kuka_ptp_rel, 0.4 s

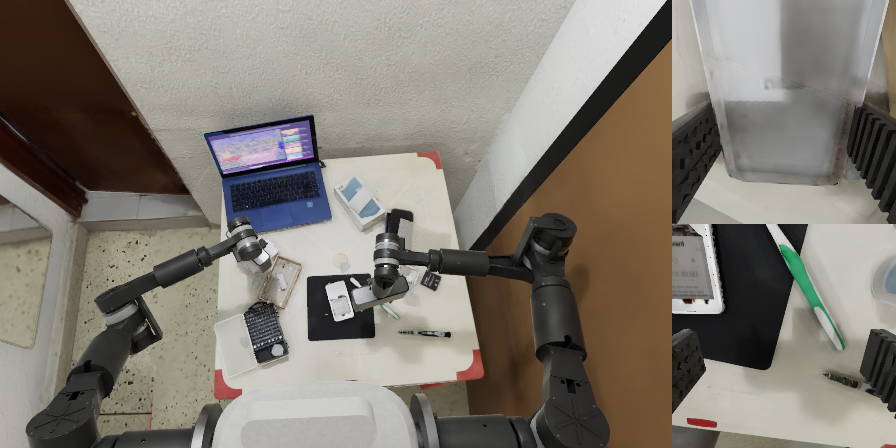R joints -24 74 3 -99 67 90 69, 351 -160 103, 0 0 -100, 24 -97 0, 80. L joints -128 -81 160 -86 -38 92 -21, 514 201 34, 0 2 -100, -70 -71 -2, 59. Camera 60 -32 1358, 39 -2 -92, -4 -100 0

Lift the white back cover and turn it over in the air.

R: GRIP(80.0)
L: PTP_REL {A1 0.75, A2 -1.10, A3 -3.18, A4 -1.97, A5 1.00, A6 3.79, A7 0.61}
L: GRIP(47.8)
